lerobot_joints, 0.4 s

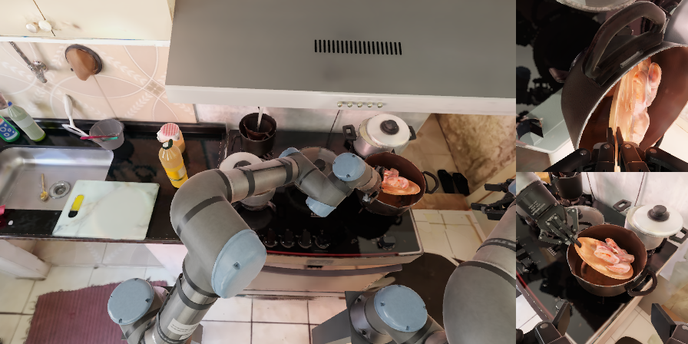R joints -139 -75 -112 -87 135 -97, 281 -602 334, 50 50 -70, 70 -71 0, 88. L joints -140 -124 -86 -21 78 -113, 379 -390 195, 24 -61 -76, 78 -34 52, 5. Camera -138 37 1062, 55 -1 -83, 2 -100 2
{"right_j1.pos": -139.5, "right_j2.pos": -75.4, "right_j3.pos": -112.4, "right_j4.pos": -86.6, "right_j5.pos": 135.0, "right_j6.pos": -96.7, "right_grip.pos": 100, "left_j1.pos": -140.0, "left_j2.pos": -123.5, "left_j3.pos": -85.8, "left_j4.pos": -21.3, "left_j5.pos": 77.8, "left_j6.pos": -113.2, "left_grip.pos": 5}

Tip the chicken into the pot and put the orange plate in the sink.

{"right_j1.pos": -139.5, "right_j2.pos": -75.4, "right_j3.pos": -112.4, "right_j4.pos": -86.6, "right_j5.pos": 135.0, "right_j6.pos": -96.7, "right_grip.pos": 100, "left_j1.pos": -137.9, "left_j2.pos": -122.6, "left_j3.pos": -80.8, "left_j4.pos": -34.5, "left_j5.pos": 70.4, "left_j6.pos": -116.8, "left_grip.pos": 0}
